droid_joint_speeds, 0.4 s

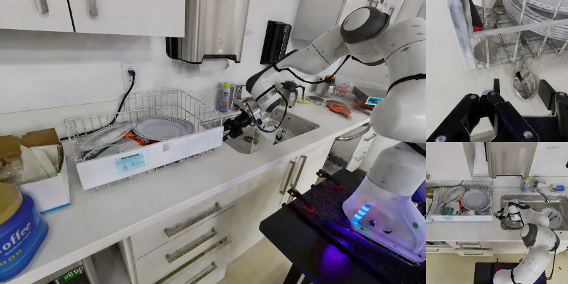R joints -40 49 37 -111 50 144 47, 629 90 186, 22 78 -59, 96 -27 -1, 55. Camera -38 701 669, 66 -56 -50, -60 -79 9

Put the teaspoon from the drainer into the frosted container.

[0.00, 0.00, 0.00, 0.00, 0.00, 0.00, 0.00, 0.38]
